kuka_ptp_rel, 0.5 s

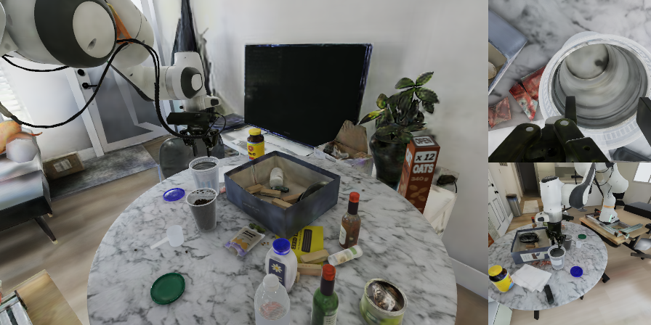R joints 12 44 12 -80 -11 125 1, 678 268 183, 0 0 -100, -43 90 0, 50. Camera 136 -418 574, 66 59 -46, 64 -77 -7

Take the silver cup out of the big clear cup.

PTP_REL {A1 0.66, A2 3.72, A3 -0.80, A4 1.35, A5 -0.04, A6 2.25, A7 0.82}
GRIP(51.2)
